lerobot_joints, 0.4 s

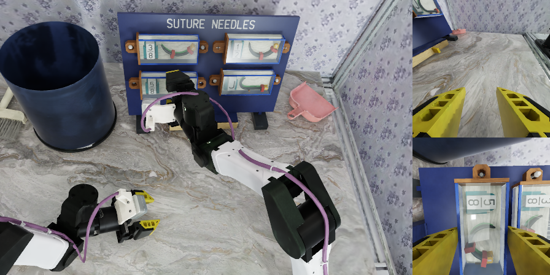R joints 32 122 83 26 8 -83, 542 2 174, 89 39 -23, 24 1 97, 70. L joints -30 101 20 55 41 17, 253 40 56, 27 -90 -33, -96 -29 0, 48. Camera -1 2 841, 51 -11 -85, -4 -99 11
{"right_j1.pos": 31.7, "right_j2.pos": 122.3, "right_j3.pos": 83.0, "right_j4.pos": 26.3, "right_j5.pos": 8.1, "right_j6.pos": -83.4, "right_grip.pos": 76, "left_j1.pos": -30.5, "left_j2.pos": 100.9, "left_j3.pos": 20.3, "left_j4.pos": 55.2, "left_j5.pos": 41.2, "left_j6.pos": 17.3, "left_grip.pos": 51}

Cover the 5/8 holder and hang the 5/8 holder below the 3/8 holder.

{"right_j1.pos": 30.8, "right_j2.pos": 124.7, "right_j3.pos": 86.1, "right_j4.pos": 25.2, "right_j5.pos": 6.7, "right_j6.pos": -83.6, "right_grip.pos": 61, "left_j1.pos": -30.5, "left_j2.pos": 100.9, "left_j3.pos": 20.3, "left_j4.pos": 55.2, "left_j5.pos": 41.2, "left_j6.pos": 17.3, "left_grip.pos": 50}
